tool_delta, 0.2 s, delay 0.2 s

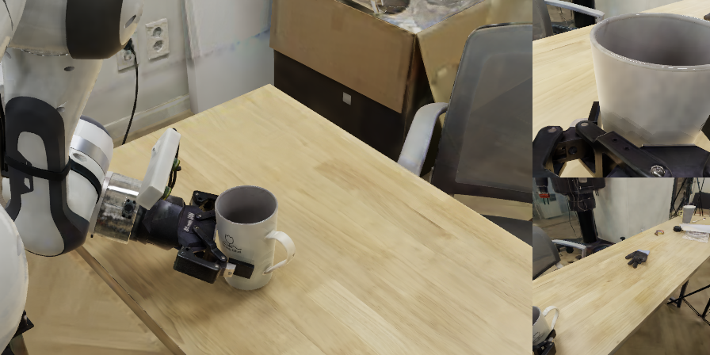R -13 764 853, 95 31 -8, -9 0 -100, 84. Camera 815, 0 60 80, 100 0 0

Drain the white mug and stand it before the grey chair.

R498499499500500500501
